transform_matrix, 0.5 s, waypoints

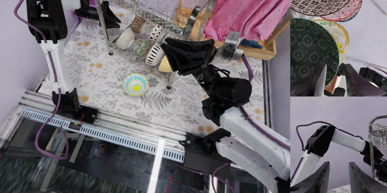R 169 -47 386, 30 76 58, 95 -28 -13, 25. L 455 237 152, 29 -91 -28, 21 -23 95, 23. Camera -135 -64 705, 39 11 -91, 26 -96 0
right matrix: -0.058 0.952 0.300 0.169 -0.588 -0.275 0.761 -0.047 0.807 -0.132 0.576 0.386; gripper: 0.025
left matrix: 0.934 0.208 0.289 0.455 0.334 -0.228 -0.915 0.237 -0.125 0.951 -0.282 0.152; gripper: 0.023

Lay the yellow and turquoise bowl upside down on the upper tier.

right matrix: -0.058 0.952 0.300 0.170 -0.589 -0.275 0.760 -0.047 0.806 -0.133 0.576 0.386; gripper: 0.024
left matrix: 0.894 0.073 0.443 0.405 0.424 -0.458 -0.781 0.352 0.146 0.886 -0.441 0.138; gripper: 0.024
